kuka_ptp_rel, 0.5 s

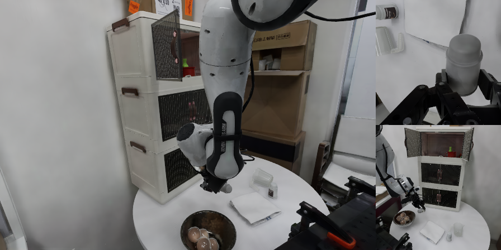R joints 44 59 -27 -113 -28 160 50, 544 75 148, 16 -53 -83, -6 84 -54, 43. Camera 22 472 612, 86 -43 -29, -46 -88 -5

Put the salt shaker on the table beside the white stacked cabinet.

PTP_REL {A1 -9.99, A2 7.79, A3 0.82, A4 13.78, A5 -9.91, A6 -1.79, A7 -27.12}
GRIP(3.0)
